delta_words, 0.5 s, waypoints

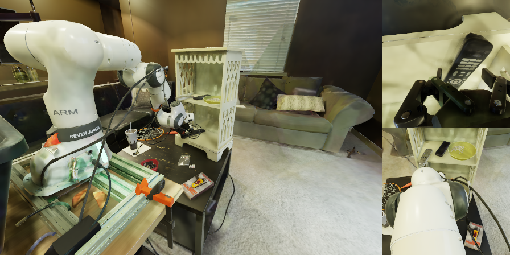R -23 552 1137, 24 85 47, -75 -14 64, 76. Camera 674, 0 41 91, 100 0 0

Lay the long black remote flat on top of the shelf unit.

R right 1 down 15 away 10 tipright 1 open 1
